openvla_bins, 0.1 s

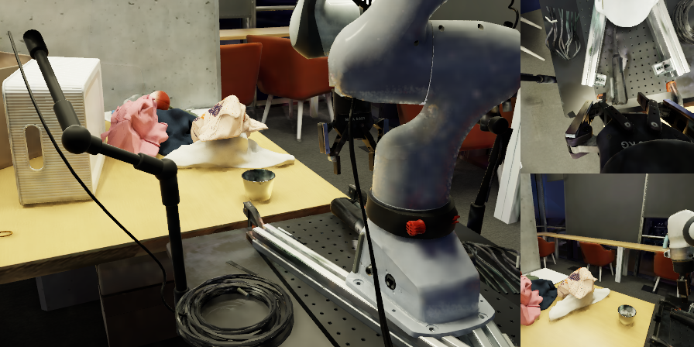R 192 -7 1040, 7 99 11, -98 9 -19, 71. Camera 515, 0 -93 -38

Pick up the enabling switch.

128 137 128 128 124 126 207
